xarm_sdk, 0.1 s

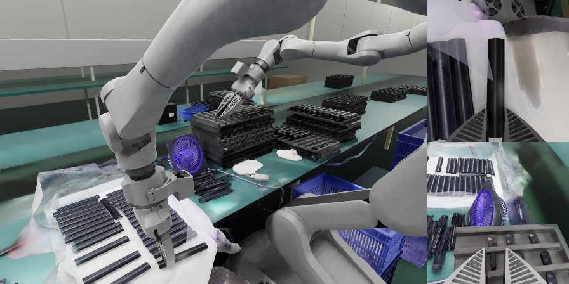R 660 108 216, 17 69 -70, 99 -12 12, 22. L 336 560 16, -2 -15 -99, -99 14 0, 19. Camera -94 782 490, 71 -60 -36, -64 -77 0
right.set_servo_cartesian([660.0, 108.0, 215.5, 170.4, -44.5, 89.9])
right.set_gripper_position(158)
left.set_servo_cartesian([335.5, 560.4, 15.9, 179.9, -8.5, -98.1])
left.set_gripper_position(133)

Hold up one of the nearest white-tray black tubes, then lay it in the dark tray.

right.set_servo_cartesian([666.4, 108.9, 217.7, 170.2, -44.6, 90.1])
right.set_gripper_position(166)
left.set_gripper_position(93)
